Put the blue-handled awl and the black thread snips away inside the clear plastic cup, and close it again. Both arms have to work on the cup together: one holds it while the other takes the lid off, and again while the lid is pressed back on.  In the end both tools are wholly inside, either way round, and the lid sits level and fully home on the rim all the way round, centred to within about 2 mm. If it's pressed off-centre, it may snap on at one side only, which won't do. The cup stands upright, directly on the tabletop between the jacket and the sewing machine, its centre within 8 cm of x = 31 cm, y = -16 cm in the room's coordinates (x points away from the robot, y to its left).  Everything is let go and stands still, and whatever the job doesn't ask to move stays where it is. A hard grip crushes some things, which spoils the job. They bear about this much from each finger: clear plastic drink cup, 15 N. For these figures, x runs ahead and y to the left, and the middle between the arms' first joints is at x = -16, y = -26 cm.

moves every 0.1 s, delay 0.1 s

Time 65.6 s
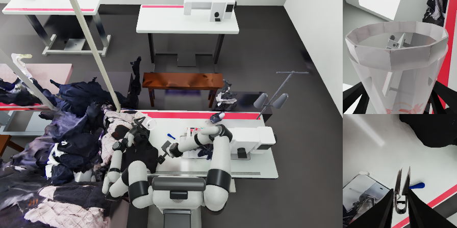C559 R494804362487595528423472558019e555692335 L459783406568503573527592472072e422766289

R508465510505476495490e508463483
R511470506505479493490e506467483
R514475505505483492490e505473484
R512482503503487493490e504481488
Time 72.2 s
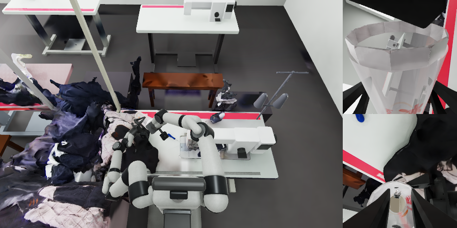C559 R469779388477594524427499432030e534685334 L458783406567503574527592472072e423766288

R510492496501500499507 L499498491499493498500
R509493497 L502496492500494498500
R508496500 L500494493500493498500
R506499502 L500493493500492498500
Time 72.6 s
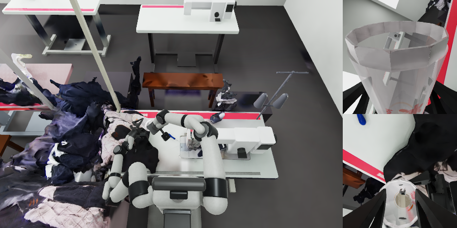C559 R471776386476594524427499431038e536681333 L455784404559505581530591473072e424769282

R504500502 L501494492500493497500
R503501501 L501495493501494497500
R504500502 L501494494501494498500
R504500502 L501492495501494498500
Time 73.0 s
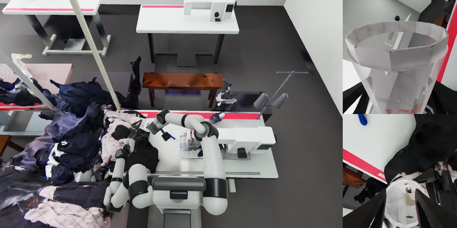C559 R472776386476594524427499432038e537681332 L454784401550505586535590475072e426771275

R502500502 L502492495501495498500
L501494495501495498500
L501493496501496499500
L501492496501496499500
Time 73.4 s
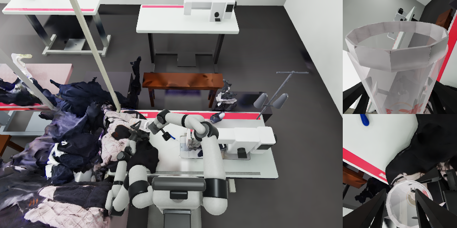C559 R473776387477594525427500432038e537681332 L453784400544505590539589476072e428772271

L502492498501497499500
L503493497501497499500
L501494496501496499500
L501492496501496499500
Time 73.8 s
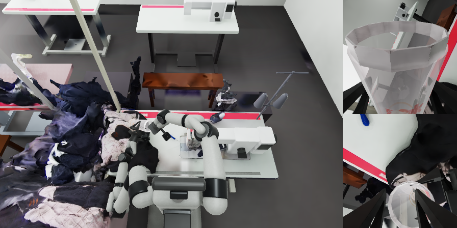C559 R473776387477594525427500432038e537681332 L452784399539505592540589478072e430773269

L500493496501496499500
L501492496502496499500
L501492496501495498500
L501492496501496498500
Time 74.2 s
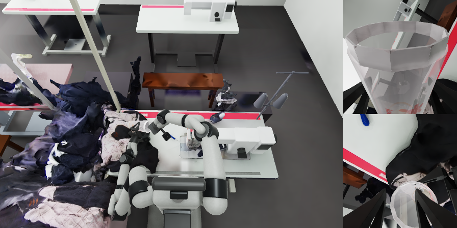C559 R473776387477594525427500432038e537681332 L451784397533506594543588480072e432774266

L502492497
L502493499
L502492500
L503492500
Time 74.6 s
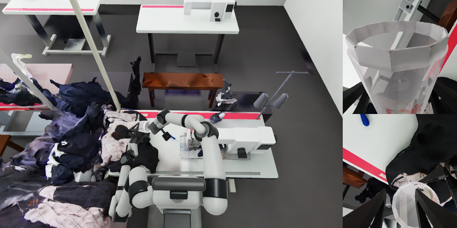C559 R473776387477594525427500432038e537681332 L450784397531506595544588480072e433775264

L503492500
L503492500
L502495500
L501498500
hold
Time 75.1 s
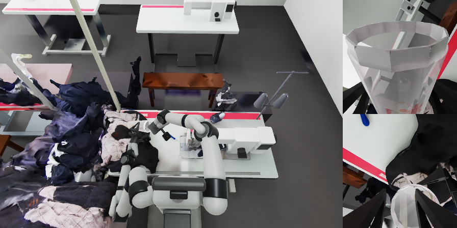C559 R473776387477594525427500432038e537681332 L451782397531504595544588481072e433775264

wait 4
R501500499499502502500e503500500
R501502499498507506500e511501502
R504504499496513511500e521503503
R509505500493520516500e530505503
R517507501491527518500e537506503
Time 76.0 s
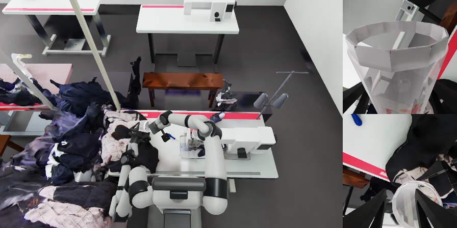C559 R472776387469592526419489442038e542681332 L451782397531504595544588482072e433775264

R526509503489533517500e542508501
R534511504488537516500e544509498
R542513503487539513500e544509495
R550517499486539510500e542509492
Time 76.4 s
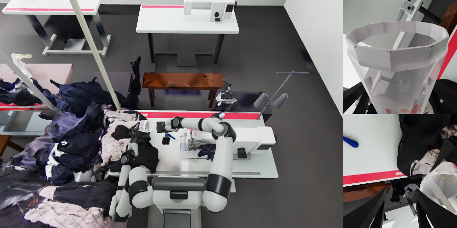C559 R482779388460586531408462488038e558683332 L451782397531504595544588482072e433775264

R550518494487536507500e538508490
R547519490487531504500e532507490
R536515488489524502500e524506492
R522509492493514501500e515504494
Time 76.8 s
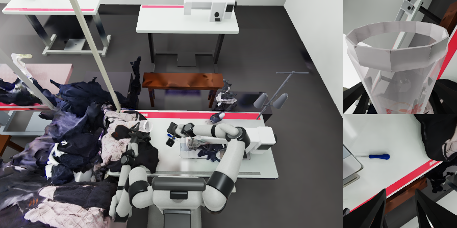C559 R501785385468589534419456538038e571686328 L451782397531504595544588482072e433775264

R508505495497505501500e506502498
R501502498
R499501498
R498501498
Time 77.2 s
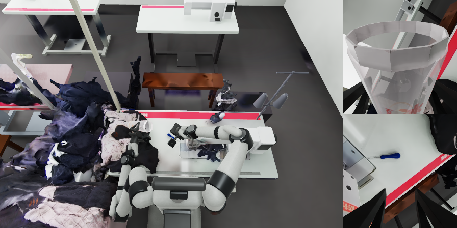C559 R505787384471590533422458547038e574687327 L451782397531504595544588482072e433775264

R498500498
R499500498
hold
hold
R498500504500502501500e499503502
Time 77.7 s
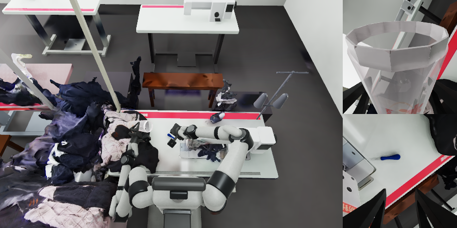C559 R505787383471590532422458547038e574687327 L451782397531504595544588482072e433775264

R491500516501508505500e496509506
R482499532502516510500e492519512
R475497547503523514500e487527517
R475502551501528516500e483535518
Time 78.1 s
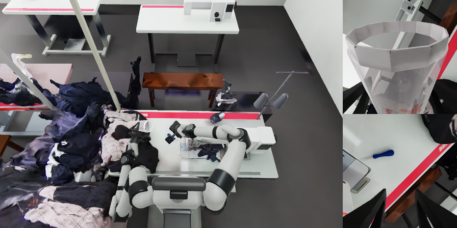C559 R502788392469587539436451559038e572692330 L451782397531504595544588482072e433775264

R482511549498534517500e480542518
R491520543495539516500e478546516
R499532531490541514500e476549512
R506544514485542512500e474549508
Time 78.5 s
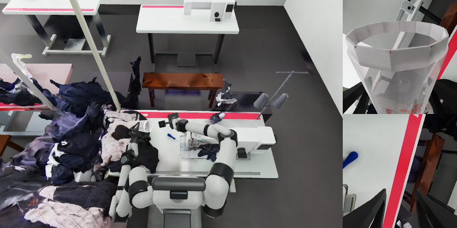C559 R498790411473581552479442579038e566706336 L451782397531504595544588482072e433775264

R510554494481541509500e474547504
R509557476477536506500e475543501
R504554464476530504500e477537498
R500545460478524502500e480530497
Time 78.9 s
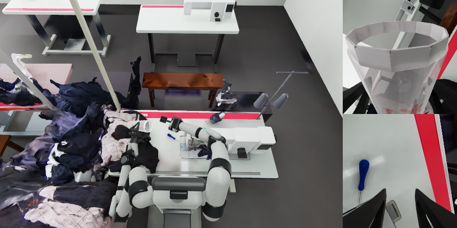C559 R504813410493592538541468585038e556725338 L451782397531504595544588482072e433775264

R497533463482517502500e484522497
R495519476489510502500e490513498
R497506493496504501500e495505499
R498499501
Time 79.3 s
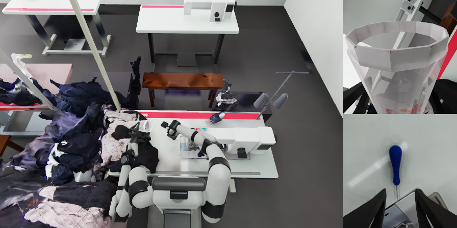C559 R504825397496598518559488580038e551734337 L451782397531504595544588482072e433775264

R498497503
R499498503
R499498503
R499498503
R500499502
hold
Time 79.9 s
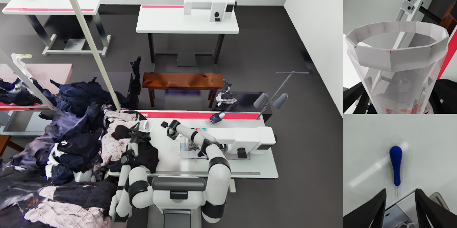C559 R504824397496598518560488579038e550734337 L451782397531504595544588482072e433775264

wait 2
R499505500500500500495
R499511500500499500495
R498516498
R498517497500498500500
R497517496
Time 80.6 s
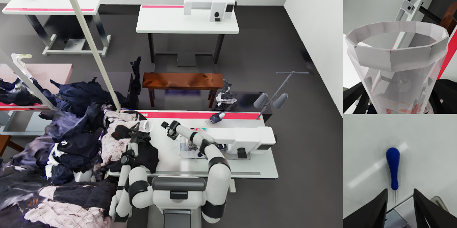C559 R504828398496598519560487579034e548735337 L451782397531504595544588482072e433775264

R497514497499498500500
R497515496
R498515497
R498512496
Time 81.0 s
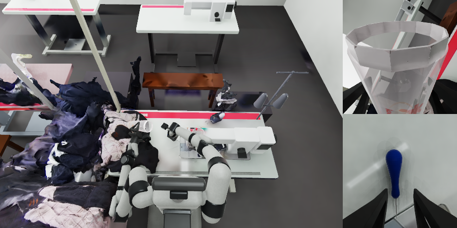C559 R504833398496598519558487580034e545736337 L451782397531504595544588482072e433775264

R498507497
R498504499
R498503498500499501492
R499503498500499500492
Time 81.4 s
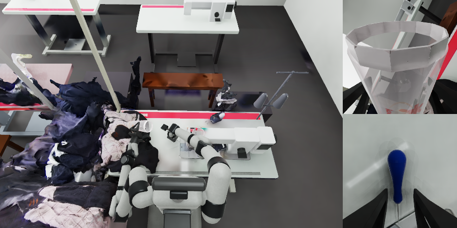C559 R504836398496598518558487580034e544737337 L451782397531504595544588482072e433775264

R499502498500500500485
R499502498500500500485
R499502498500500500487
R499501498499500500491
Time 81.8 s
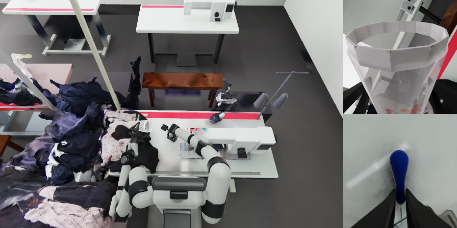C559 R504836398496598518558487581013e543738337 L451782397531504595544588482072e433775264

R499501498499500501491
R499501499500500500495
R500501499500500500495
R500495499500500500495
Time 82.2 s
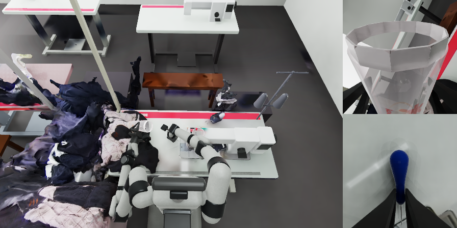C559 R503836398496598518558487581012e544737337 L451782397531504595544588482072e433775264

R500489499
R502484501
R505482504
R505487505
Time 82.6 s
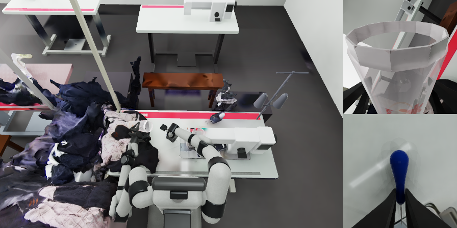C559 R502833396494598517558490581012e546737337 L451782397531504595544588482072e433775264

R504488504
R503485502
R503482503
R503482504
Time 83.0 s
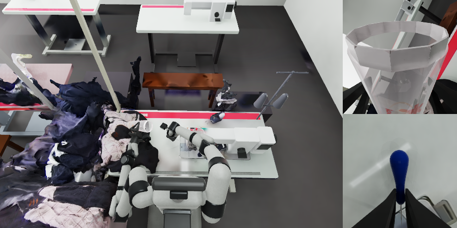C559 R502828396495598517558489581012e548735337 L451782397531504595544588482072e433775264

R504488503
R504493503
R504496503
R503497503
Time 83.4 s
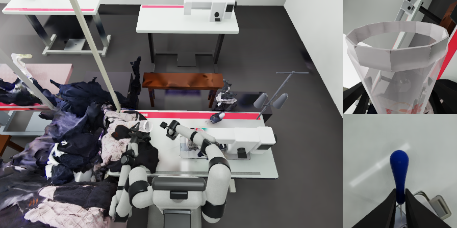C559 R502825397495598517558489581012e550734338 L451782397531504595544588482072e433775264

R502497502
R502497502
R502497502
R502498502
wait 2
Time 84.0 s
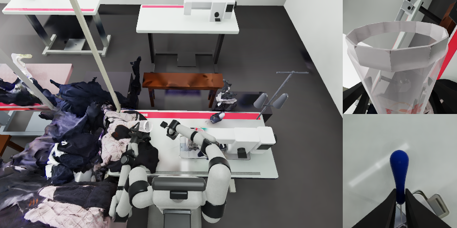C559 R503824397495598518558488580012e550733338 L451782397531504595544588482072e433775264

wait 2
R497493502501499501490e503496501
R491476505502497505490e509486503
R482452508503495509490e516473505
R477432506505493511490e521460506
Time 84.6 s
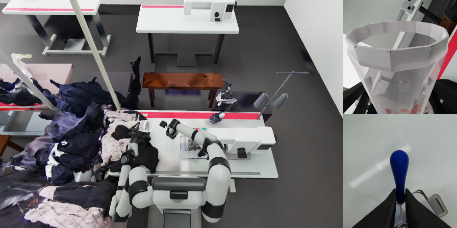C559 R500818397491598518556490582012e553729338 L451782397531504595544588482072e433775264

R476422495504490511490e524451503
R479423480502489510490e525447499
R485429470500490508490e524447495
R490441464499491506490e520452491
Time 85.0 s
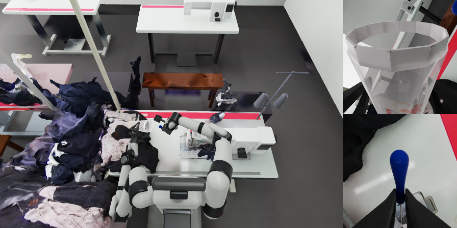C559 R489789391473595518545496589012e562711339 L451782397531504595544588482072e433775264

R495455468499494504490e515462490
R499474480499497502490e510476493
R501490494e504491497
hold
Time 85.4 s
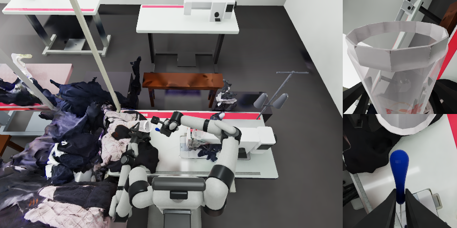C559 R486773379467593513537500593012e567698336 L451782397531504595544588482072e433775264

hold
hold
hold
R494502504e495503502
R481507512e480508508
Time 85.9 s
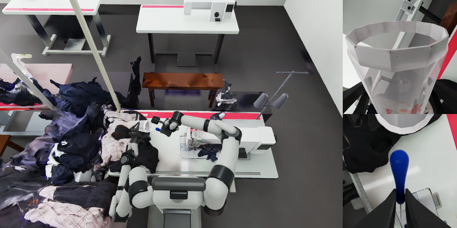C559 R487773379467593514538500593012e566698336 L451782397531504595544588482072e433775264

R463512520e462513513
R447515518e449517513
R441511512e445517510
R447508505e451513505
